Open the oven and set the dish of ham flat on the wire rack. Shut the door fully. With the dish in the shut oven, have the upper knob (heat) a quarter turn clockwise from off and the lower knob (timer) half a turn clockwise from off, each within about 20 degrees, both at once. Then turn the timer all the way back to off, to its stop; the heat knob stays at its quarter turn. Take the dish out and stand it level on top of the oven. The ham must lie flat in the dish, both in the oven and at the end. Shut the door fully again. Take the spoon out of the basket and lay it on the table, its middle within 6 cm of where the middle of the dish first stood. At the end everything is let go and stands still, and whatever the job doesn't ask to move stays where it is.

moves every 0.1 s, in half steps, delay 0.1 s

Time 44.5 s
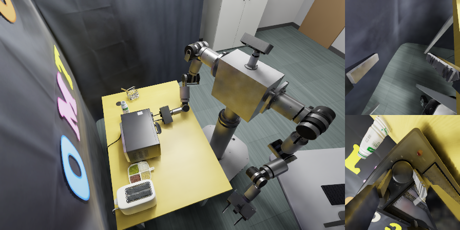C552 R455799476405512470528576441035e527750548 L582803294445567450435503576078e676754368 E500554

R498502499597486530490
R500500497595486528490
R500500500595486528490
R500502500595486528490
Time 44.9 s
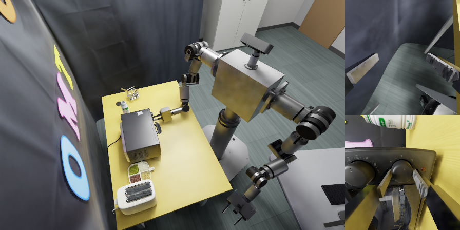C552 R455800475405513470509599513035e526750547 L582803294445567450435503576078e676754368 E500554

R498502499597486530490
R498502499597486530490
R500500500595486528490
R500500500595486528490
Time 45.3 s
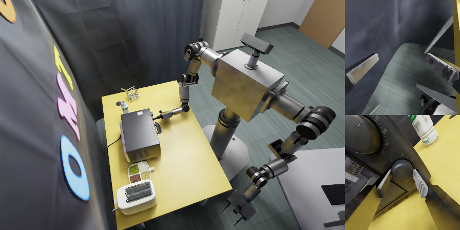C552 R455800475405514471485562577034e525750547 L582803294445567450435503576078e676754368 E500554

R500502500595486528490
R500502500597486530490
R498500499581488524490
R498500499563490518490
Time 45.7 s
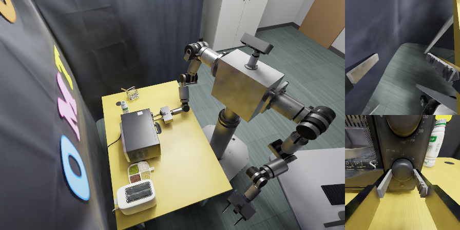C552 R455801476405514471470491595034e524749546 L582803294445567450435503576078e676754368 E500554

R500502500541494513490
R501500498528496510490
R500500497515498504490
hold
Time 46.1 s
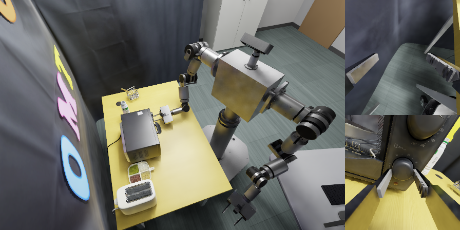C552 R455801476405514472468463587035e523749546 L582803294445567450435503576078e676754368 E500554

hold
hold
R501500498502498501514
R501500498502498501506
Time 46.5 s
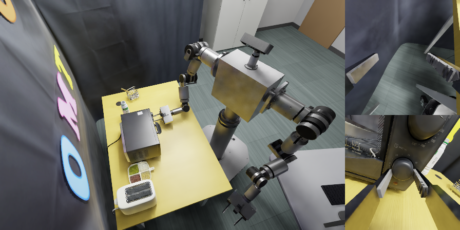C552 R455801476405514472468462587039e523749546 L582803294445567450435503576078e676754368 E500554

R500500500500500500508
R500500500500500500508
R501500498
R503500500
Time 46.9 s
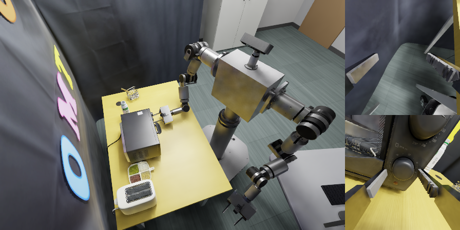C552 R455802476405514471468462587051e523749547 L582803294445567450435503576078e676754369 E500554

R526492506497502497500
R548486511495502493500
R546472504470514470492
R537458496445528447492
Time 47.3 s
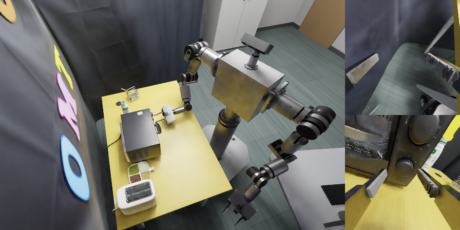C552 R462799476406519473468469589049e525749549 L582803294445567450435503576078e676754369 E500554

R532450490435532437489
R533448485434532436491
R529450480436536435492
R523452475439540432494
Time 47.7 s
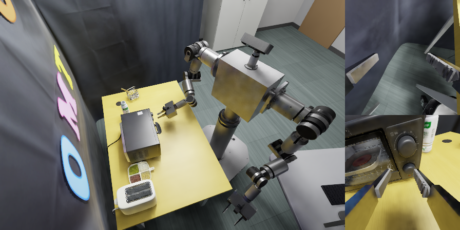C552 R468788474415549478489525596036e530750553 L582803294445567450435503576078e676754369 E500554

R517454467447546429500
R513458462456550428500e516516366
R509458454457552426500e492500344
R508456449458552425500
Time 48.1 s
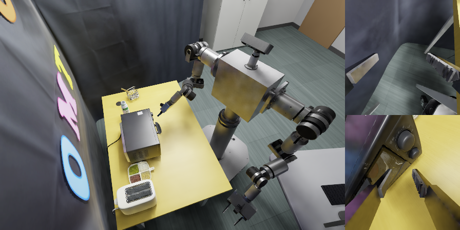C552 R471779469438576480535550579033e534753538 L582803294445567450435503576078e676754369 E500554

R504454447458548428500
R504456447459546430500
R503464461469536446504e439468445
R504472470478526461500e445476479
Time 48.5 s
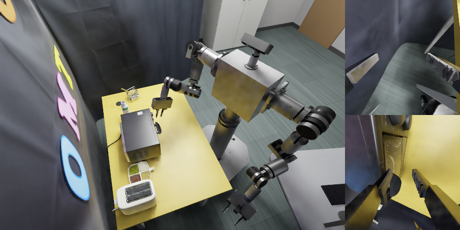C552 R471771459476592470584535542033e525747510 L582804294445567450435503576078e676754369 E500554

R499488489492512481500
R498496496
hold
hold
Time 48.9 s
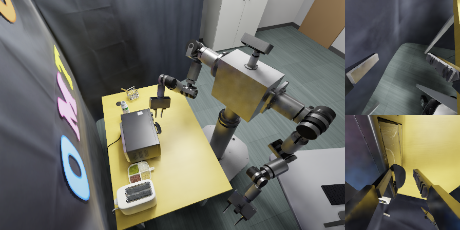C552 R471767455488592463593523529036e518744507 L582803294445567450435503576078e676754369 E500554

hold
R491526505501500493500
R482550509503500487500
R481548508503502490500
R483538505504500493500e470502537
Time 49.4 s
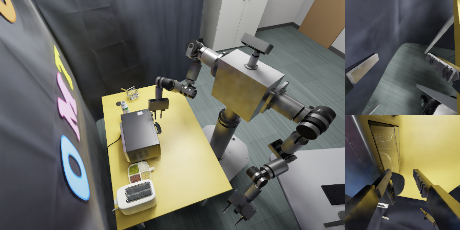C552 R470774456494593465594517530036e516744509 L582803294445567450435503576078e676754369 E500554

R486526499e467500537
R487518497
R497508485
R505502478
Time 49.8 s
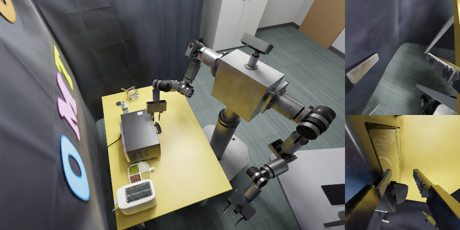C552 R467779456496594466594515530036e512744513 L582803294445567450435503576078e676754369 E500554

R508502478e491496505
R506500477e485496509
R516504493496500507500
R526506506494500513500
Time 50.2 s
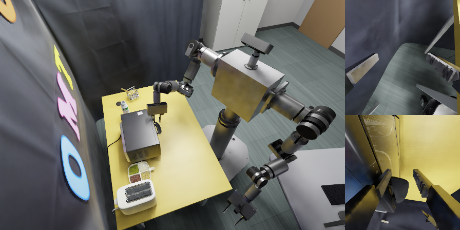C552 R468779451495594465594516530036e512744514 L583803294445567450435503576078e677754369 E500554

R538516513494502523500
R545522514491502529500
R546526517491500529500e578532585
R543526517491500529500e571522590
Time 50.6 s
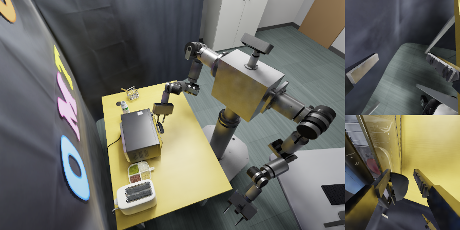C552 R475781452477588459589536528038e525750523 L583803293445567450434503575078e677754369 E500554

R529494521497498516500
R516460524
R479466519
R449490518
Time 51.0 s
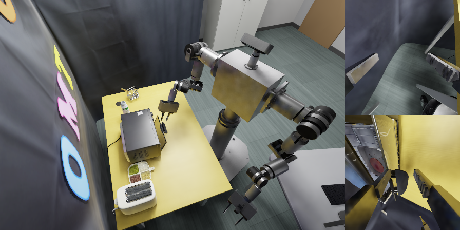C552 R480778457470585457586544527038e532753532 L583803294445567450435503576078e677754369 E500554

R466526513499502502500
R494554508499502504500
R537560515497500510500
R567554522494500516500
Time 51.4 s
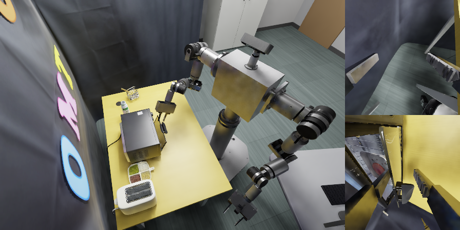C552 R476784458467583456584548526038e533753537 L583803293445567450434503575078e677754369 E500554

R572566526497500513500
R563574524498500512500
R550576518498500509500
R538576513
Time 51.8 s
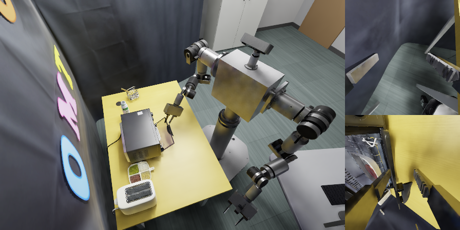C552 R488797462458578453578557525038e552751551 L583803293445567450434503575078e677754369 E500554

R524560509
R513544506500500503500
R506522502
R502506501
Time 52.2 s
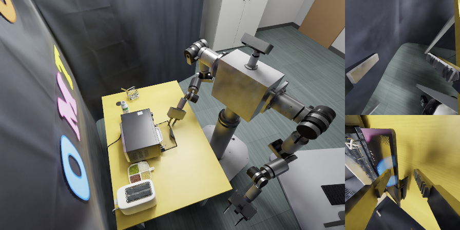C552 R493808464457577453577559525038e558749555 L583803293445567450435503576078e677754369 E500554

hold
hold
R510478510
R520454519
R507436498507504498494
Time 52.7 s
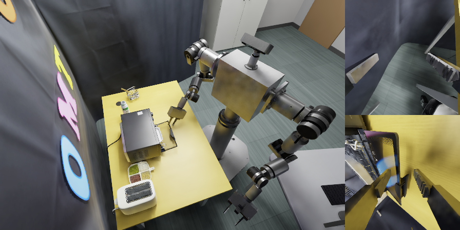C552 R494805465457577453578558524038e559749553 L583803293445567450434503575078e677754369 E500554

R487428471515508497494
R463444431520512498492
R444466408523514498493
R437470403523514498491e390498346
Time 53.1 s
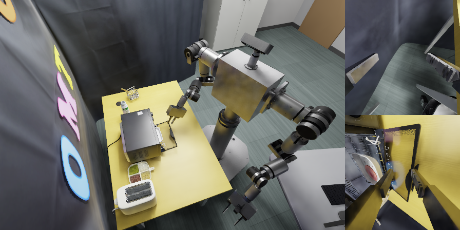C552 R490795458456583467581553526029e554751537 L582804294445567450435503576078e676754369 E500554

R441470408523512498493e386476361
R451476430518508500494
R467480445511508499500
R485490475506504499500e464482468
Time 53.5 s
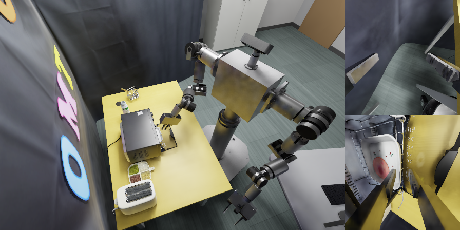C552 R479790441455588483583548527020e536748510 L582804294445567450435503576078e677754369 E500554

R494494492e478496498
R497502503
hold
hold
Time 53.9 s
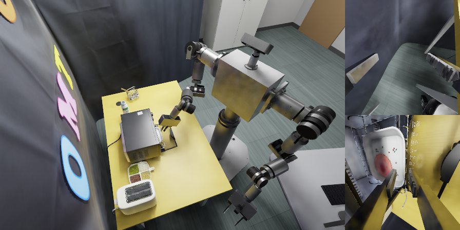C552 R478789438455588484584548527020e532746506 L583804293445567450435503576078e677754369 E500554

R496518499
R491536498
R488538498
R488532498e463500516
R487526497e458498517
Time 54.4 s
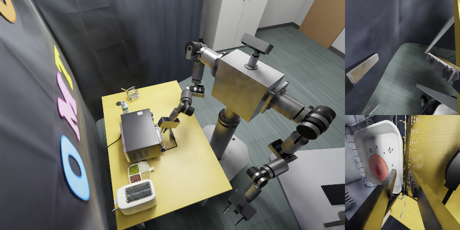C552 R477795438455588485584547527020e531746508 L583804293445567450435503576078e677754369 E500554

R483526499
R493514499500498500481
R500502500500498500481
hold
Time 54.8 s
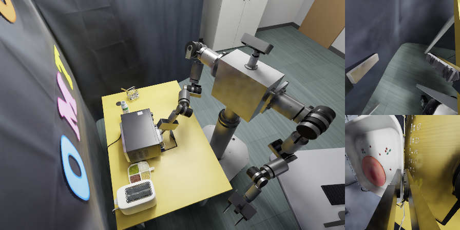C552 R475799438455588485584547527004e526746510 L583804293445567450435503576078e677754369 E500554

hold
hold
R504488501
R510476503
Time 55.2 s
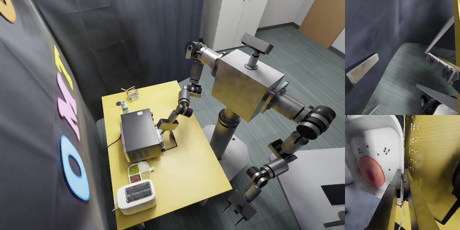C552 R475799438456588485584547527004e526746510 L583804293445567450435503576078e677754369 E500554

R507484504e485498506
R503496500e483498504
hold
hold
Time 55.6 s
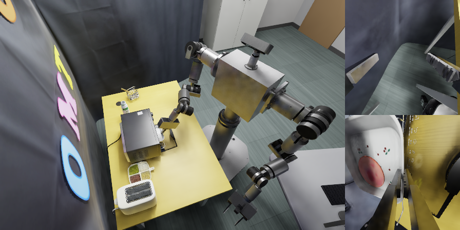C552 R477797438456589485584547528004e525746511 L583804293445567450435503576078e677754369 E500554

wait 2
R530496511
R562492522
R591492531501502498497
R607490536e546516530
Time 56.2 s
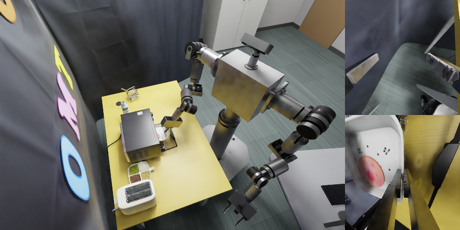C552 R485795441456588485584547527004e529748513 L583804293445567450435503576078e677754369 E500554

R606472535500500497497e538510523
R596456537501500496497
R555416527502500494497
R516382516502500494497
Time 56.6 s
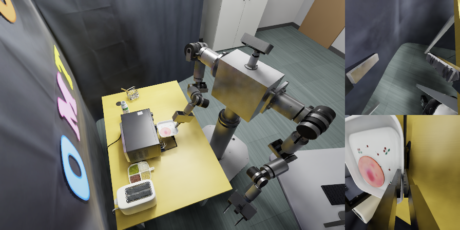C552 R505787449458590486585544527004e538749515 L583804293445567450435503576078e677754369 E500554

R473382501501500493497
R444396493501500493497
R408442479
R383480472 L500494500
